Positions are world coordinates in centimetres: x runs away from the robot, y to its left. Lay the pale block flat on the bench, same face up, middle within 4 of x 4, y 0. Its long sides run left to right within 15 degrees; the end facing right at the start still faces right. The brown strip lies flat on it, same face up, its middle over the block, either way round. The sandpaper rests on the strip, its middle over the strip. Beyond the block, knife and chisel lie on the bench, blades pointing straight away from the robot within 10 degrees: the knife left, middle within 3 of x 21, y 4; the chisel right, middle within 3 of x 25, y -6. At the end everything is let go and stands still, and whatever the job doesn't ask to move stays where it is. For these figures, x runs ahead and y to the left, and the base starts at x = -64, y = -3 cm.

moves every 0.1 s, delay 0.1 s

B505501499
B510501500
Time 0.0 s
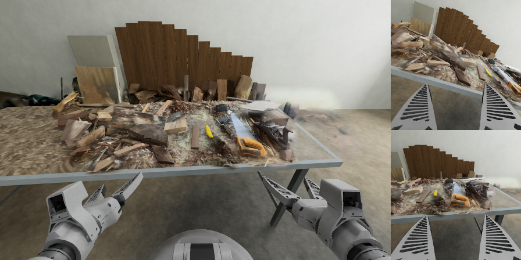C534 R574603334499540592600507498119e548563174 L439610333500536593594469512119e457564173 E500533

B514502500
B518503500
B519503500
B520504500
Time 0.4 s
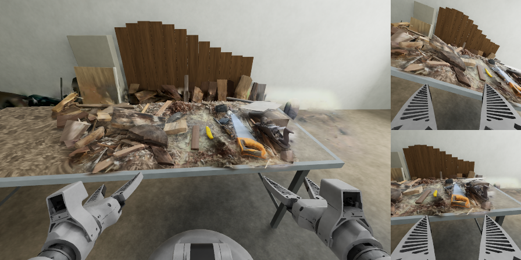C534 R574602334499540592600507498119e548562173 L439608333500536593594469512119e457563172 E500533

B520504500
B520504500
B520504500
B520504500
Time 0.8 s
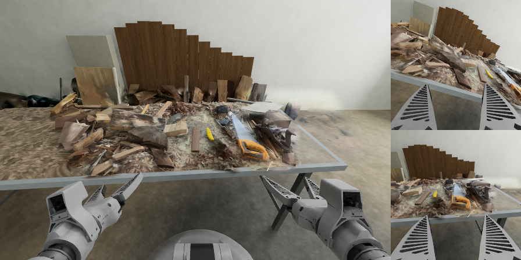C533 R575598335499540592600507498119e550558174 L440604333499536593594469513119e459559173 E500533

B520504500
B520504500
B521503500
B521503499
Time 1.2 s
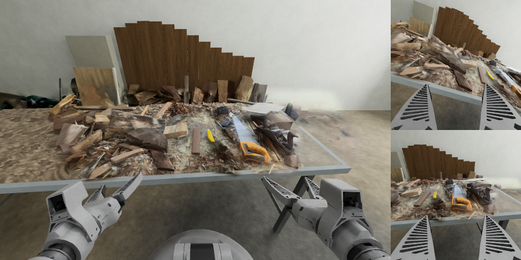C533 R576600337500540592600507497119e549560176 L441607336500536593594469512119e458561176 E500533

B521503500
B521504500
B516503500
B511503500
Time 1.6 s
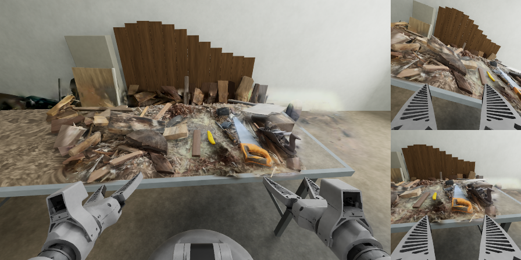C534 R572603334499540592600507498119e546563173 L437609333499536593594469513119e455564172 E500533

B506502500
hold
hold
hold
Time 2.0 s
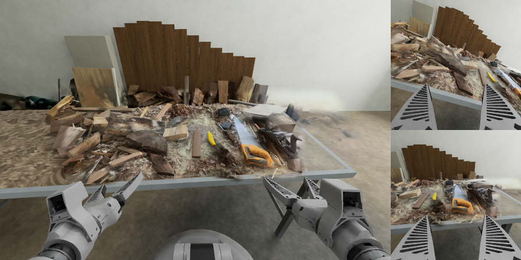C534 R576603334500540592600507497119e549563174 L441609334500536593594469512119e457565174 E500533

L504500511500503502461
L507501522499505504461
L512500538499509507482e456552536
L516498549500512510505e445561554
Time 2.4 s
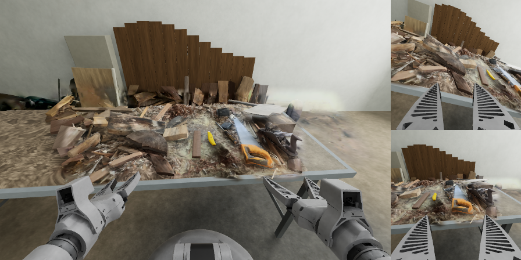C534 R576603334500540592600507497119e549563174 L442611341504538592596474507078e450576183 E500533

L523497558501515512500
L523497563500515512500
L523498564500515513500
L525498563500515513500
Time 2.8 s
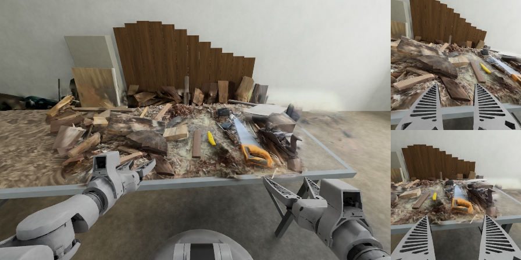C534 R576603334500540592600507497119e549563174 L450612361516541590599487489079e433595207 E500533

L529502560499511510500
L529503558499506508500
L530504556498499505500
L532505555497494502500
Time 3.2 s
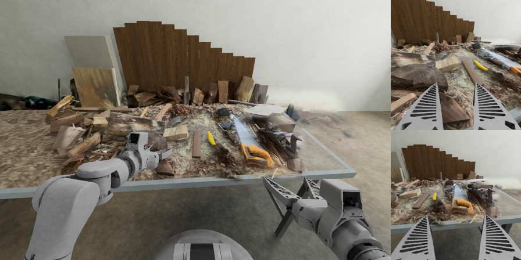C534 R576603334500540592600507497119e549563174 L463616384521546586597499476079e426602241 E500533

L538506552497492500500
L540507550497492500500
L543509548497493500500e545492552
L543509548497493499500e543487549
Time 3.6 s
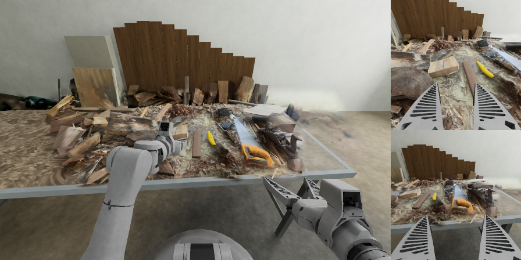C534 R576603334500540592600507497119e549563174 L480622406510552585599501488079e444602268 E500533

L544511548497493499500
L545513548497494500500
L538517544498497499500
L532519540
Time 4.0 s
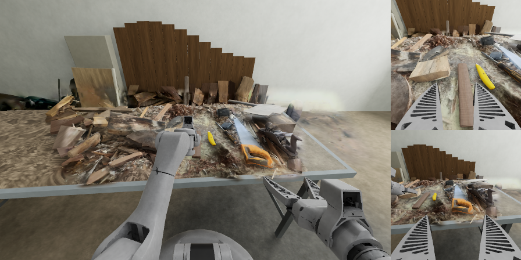C534 R576603334500540592600507497119e549563174 L495629422503556583600501495079e457596283 E500533

L515521530
L505519521e490488520
L500511511e489493512
L493501506
